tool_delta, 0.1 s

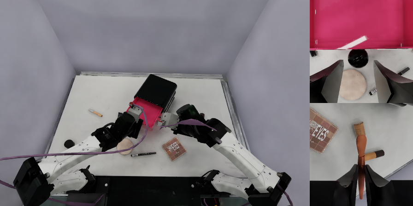R 159 703 333, -26 81 52, 25 -46 85, 9. L -84 781 363, 34 63 70, 89 1 -45, 51. Camera 938, 2 84 55, 100 -3 0

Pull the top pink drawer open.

R500500500500500500491 L503499465494497506501
